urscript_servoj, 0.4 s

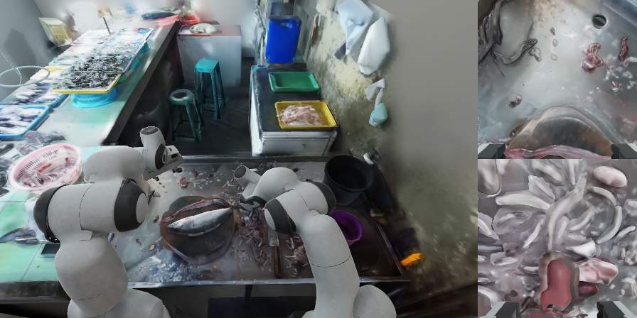R joints 28 49 -7 -96 -36 142 13, 634 -107 79, 22 -39 -89, 97 -3 25, 53. L joints -9 13 14 -120 -4 132 14, 572 370 287, -1 1 -100, 63 -78 -1, 75. Camera -86 -12 1129, 68 2 -73, 4 -100 1
servoj([0.4935, 0.8622, -0.1161, -1.6773, -0.6361, 2.4837, 0.2344]) # right
rq_move(83) # right
servoj([-0.1619, 0.2242, 0.2516, -2.0977, -0.0719, 2.3105, 0.2386]) # left
rq_move(9) # left

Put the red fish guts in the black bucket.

servoj([0.5005, 0.9208, -0.1547, -1.6635, -0.6644, 2.5540, 0.3236]) # right
rq_move(6) # left
